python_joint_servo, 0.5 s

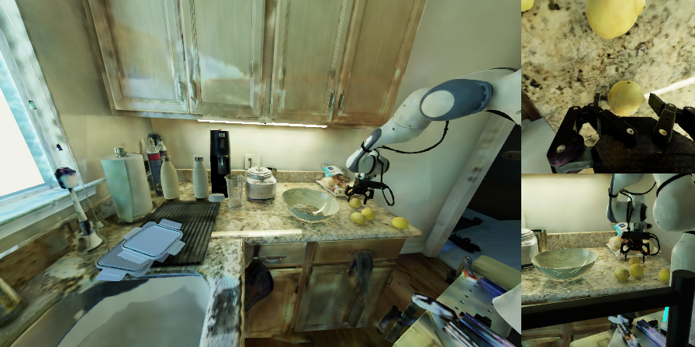R joints 5 41 -25 -110 30 146 1, 576 -212 29, -1 0 -100, 65 76 -1, 88. Camera 93 692 473, 86 -40 -33, -41 -91 5
arm.servo_j([0.082, 0.722, -0.429, -1.915, 0.523, 2.540, 0.014])
arm.gripper.move(0.088)

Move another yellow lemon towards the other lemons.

arm.servo_j([0.075, 0.739, -0.421, -1.904, 0.529, 2.549, 0.004])
arm.gripper.move(0.044)
